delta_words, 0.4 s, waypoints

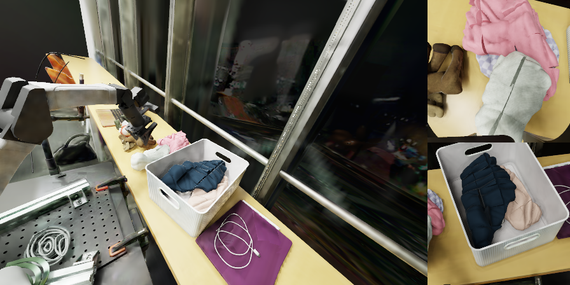R -269 421 627, 26 87 43, 86 -1 -51, 61. Camera 566, 11 49 87, 98 -21 0

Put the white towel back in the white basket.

R right 12 down 87 away 45 tipnear 1 cw 19 tipleft 1 close 1
